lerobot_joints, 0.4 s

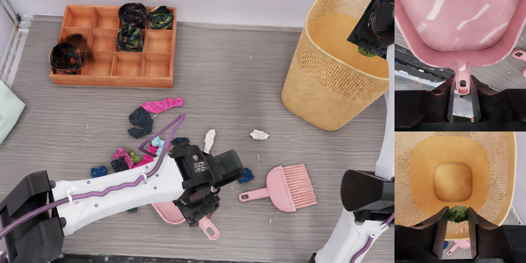R joints -2 116 143 -77 22 22, 455 -369 318, 58 -39 -72, -53 -85 3, 34. L joints -63 112 89 -68 0 -102, 138 -44 85, -1 1 -100, 62 -78 -1, 25. Camera 4 -33 863, 40 1 -92, 5 -100 2
{"right_j1.pos": -1.7, "right_j2.pos": 116.5, "right_j3.pos": 142.9, "right_j4.pos": -77.5, "right_j5.pos": 22.4, "right_j6.pos": 22.4, "right_grip.pos": 39, "left_j1.pos": -63.4, "left_j2.pos": 112.1, "left_j3.pos": 89.3, "left_j4.pos": -68.0, "left_j5.pos": -0.2, "left_j6.pos": -101.8, "left_grip.pos": 29}

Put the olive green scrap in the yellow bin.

{"right_j1.pos": -1.6, "right_j2.pos": 115.3, "right_j3.pos": 144.2, "right_j4.pos": -74.7, "right_j5.pos": 23.9, "right_j6.pos": 22.1, "right_grip.pos": 0, "left_j1.pos": -63.3, "left_j2.pos": 111.3, "left_j3.pos": 91.7, "left_j4.pos": -70.8, "left_j5.pos": -0.3, "left_j6.pos": -101.7, "left_grip.pos": 0}
